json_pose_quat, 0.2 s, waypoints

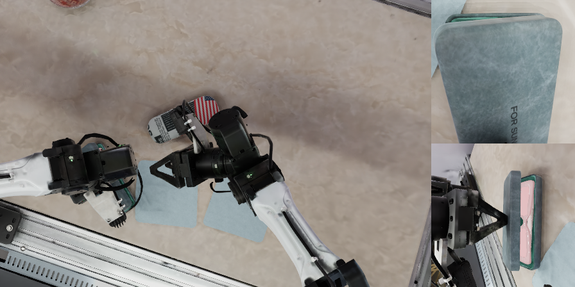R 221 30 139, -29 84 -47, 44 -32 -84, 49. L 157 158 63, -1 1 -100, -76 65 2, 0. Camera 165 -94 1125, 13 4 -99, 31 -95 0
{"right": {"position": [0.221, 0.030, 0.139], "rotation": [0.517, -0.811, -0.273, 0.004], "gripper": 0.049}, "left": {"position": [0.157, 0.158, 0.063], "rotation": [0.002, 0.421, -0.907, -0.008], "gripper": 0.000}}

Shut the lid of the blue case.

{"right": {"position": [0.212, 0.026, 0.144], "rotation": [0.521, -0.806, -0.280, 0.012], "gripper": 0.050}, "left": {"position": [0.174, 0.139, 0.047], "rotation": [-0.001, 0.417, -0.909, 0.006]}}
